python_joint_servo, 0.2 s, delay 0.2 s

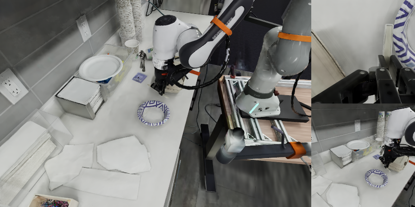R joints -5 1 14 -141 -2 143 48, 476 76 83, 1 0 -100, 61 79 0, 10. Camera 456 635 670, 6 -64 -77, -100 -9 0
arm.servo_j([-0.095, 0.017, 0.251, -2.460, -0.040, 2.500, 0.839])
arm.gripper.move(0.010)

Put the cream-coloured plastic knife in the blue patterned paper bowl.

arm.servo_j([-0.097, -0.006, 0.255, -2.467, -0.023, 2.480, 0.820])
arm.gripper.move(0.000)
